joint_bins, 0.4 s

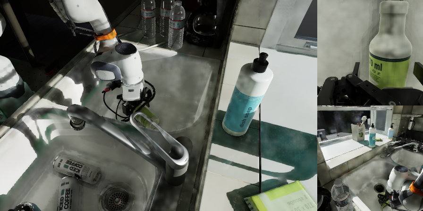R joints 19 30 3 -138 10 174 39, 461 189 -203, 5 8 -100, 47 88 10, 88. Camera 744 -413 515, -21 67 -71, 95 31 1

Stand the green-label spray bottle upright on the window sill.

128 135 128 132 128 131 128 255
